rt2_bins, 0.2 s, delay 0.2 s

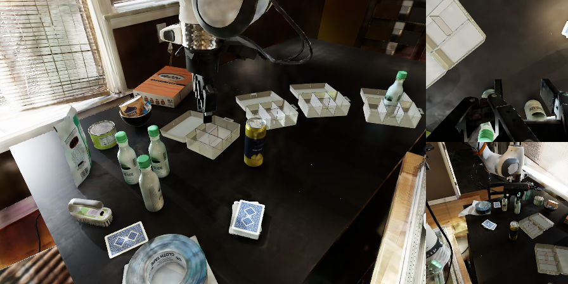R 557 61 210, 4 0 -100, -79 61 -3, 49. Camera 195 495 546, 49 -63 -60, -80 -60 -3

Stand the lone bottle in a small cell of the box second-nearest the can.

0 133 148 128 128 128 129 113
